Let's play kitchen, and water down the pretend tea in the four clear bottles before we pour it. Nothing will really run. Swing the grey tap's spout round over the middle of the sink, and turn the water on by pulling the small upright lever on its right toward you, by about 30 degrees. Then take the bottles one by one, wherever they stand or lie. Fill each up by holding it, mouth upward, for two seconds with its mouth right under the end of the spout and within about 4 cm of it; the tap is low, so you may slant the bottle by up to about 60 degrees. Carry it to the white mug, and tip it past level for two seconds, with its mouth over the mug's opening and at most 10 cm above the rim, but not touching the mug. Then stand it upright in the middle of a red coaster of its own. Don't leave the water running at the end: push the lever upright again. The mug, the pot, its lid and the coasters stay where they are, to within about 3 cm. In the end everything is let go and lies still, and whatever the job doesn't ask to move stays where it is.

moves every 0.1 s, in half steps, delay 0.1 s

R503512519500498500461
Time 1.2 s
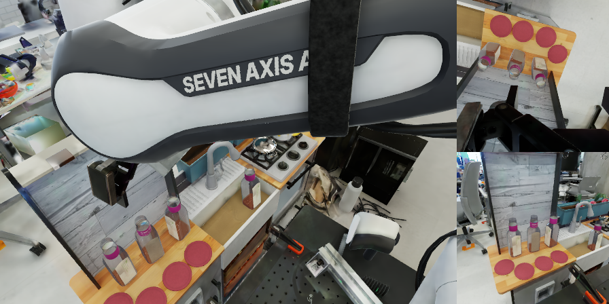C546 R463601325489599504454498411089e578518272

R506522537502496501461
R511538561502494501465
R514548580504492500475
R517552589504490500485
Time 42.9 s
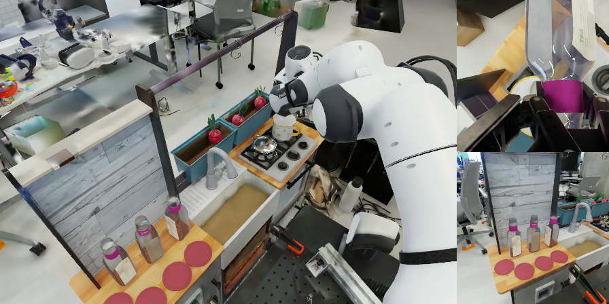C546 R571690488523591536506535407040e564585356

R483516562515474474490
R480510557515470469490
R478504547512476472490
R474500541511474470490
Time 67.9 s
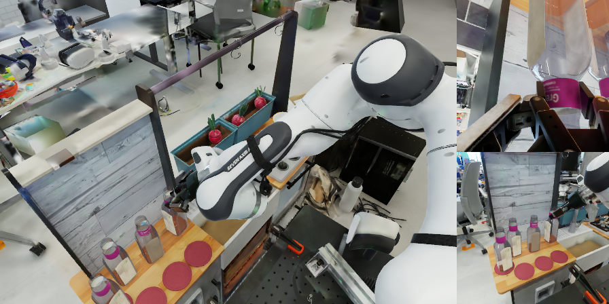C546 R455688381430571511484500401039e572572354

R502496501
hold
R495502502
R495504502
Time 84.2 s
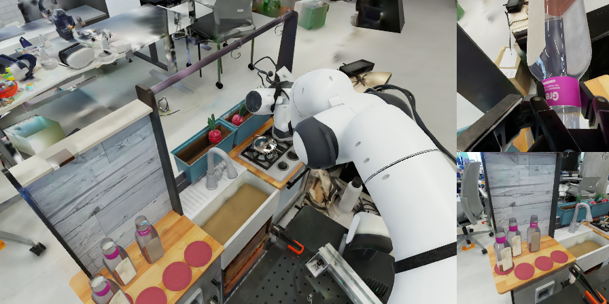C546 R568683500556548567558535426039e557598356

hold
hold
hold
hold
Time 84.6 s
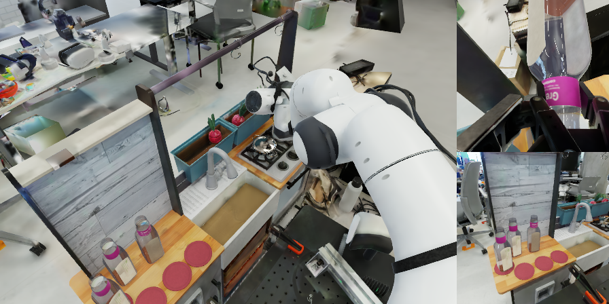C546 R568683500556548567558535426039e557598356

hold
hold
hold
hold
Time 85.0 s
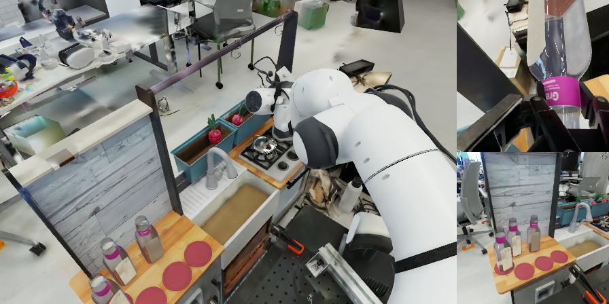C546 R568683500556548567558535426039e557598356

hold
hold
R503502499500502506490
R503504497497502512490
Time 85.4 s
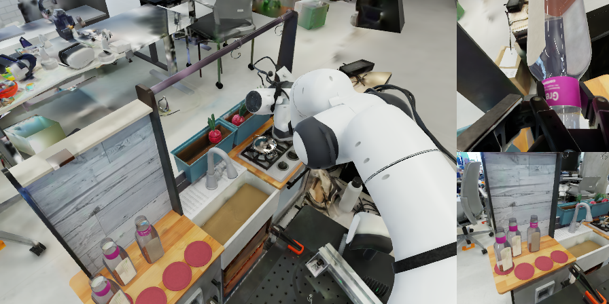C546 R568683500556548567557536426039e558598356

R505508493495506526490
R508510490493510538490
R510512481489514547490
R510512472485514552490
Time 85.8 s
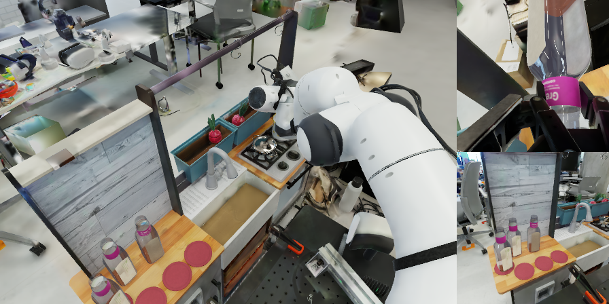C546 R568685501551554566552542425039e560597357

R500512454482512553490
R490510437477512553490
R477504415474510546490
R467500397472506540490
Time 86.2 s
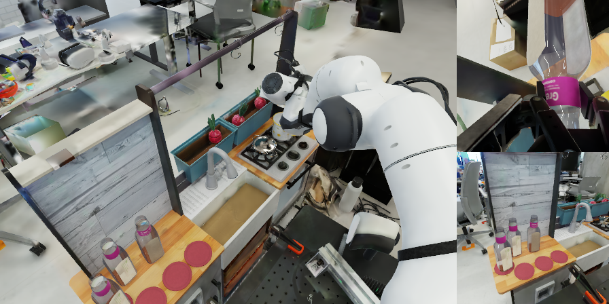C546 R568686497539570560534550420039e567590357

R462496389473504534490
R459494381473502528490
R462494378475500524490
R470494390477500519490
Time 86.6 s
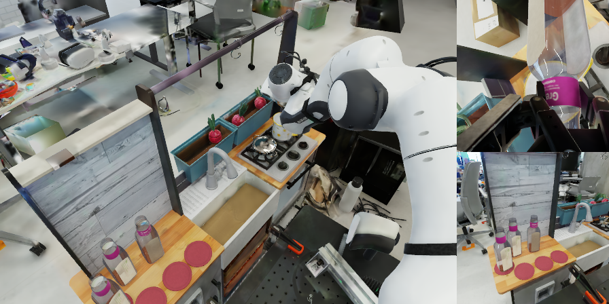C546 R561686486528580553524547415039e571578355

R470496390478500517490
R470496390480500517490
R476498403482498516490
R474498402483498515490
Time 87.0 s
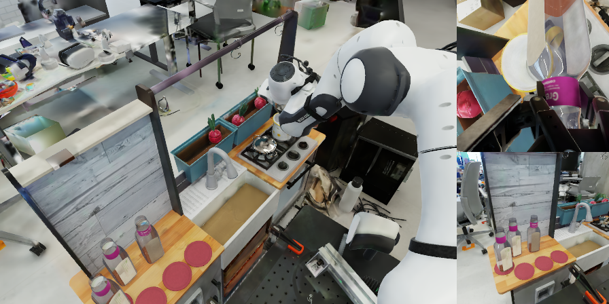C546 R554686472519587546520542411039e572568352

R472498401483498515490
R475496409484498513490
R471496405483498515490
R469496404485498515490
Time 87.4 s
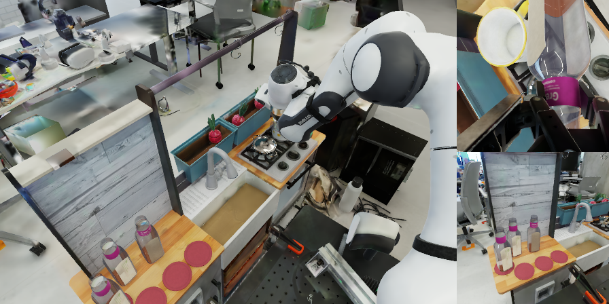C546 R547687461513590541518538409039e574561349

R466496401485498515490e502446468
R479496422487498510490e501456472
R477496421487498510490
R471494419487498510490
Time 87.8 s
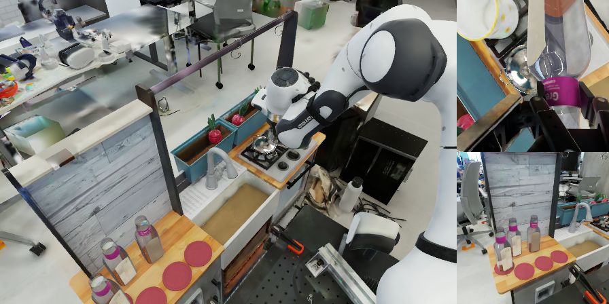C546 R541688450506593536517535408039e574556346

R464496411488496512490
R475494426489496511490
R476494427489498511490
R475494425489498511490
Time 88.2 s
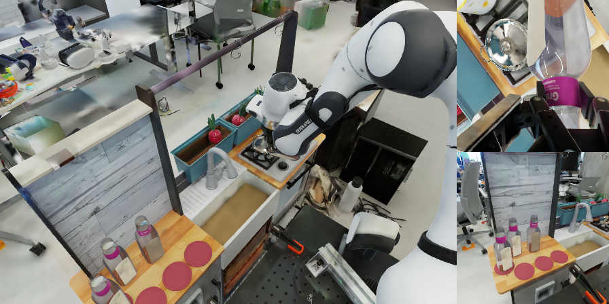C546 R534689439500595532517531407039e574553344

R467494419488498512490
R476494433492498510490
R473494430492498510490
R471494429491498511490
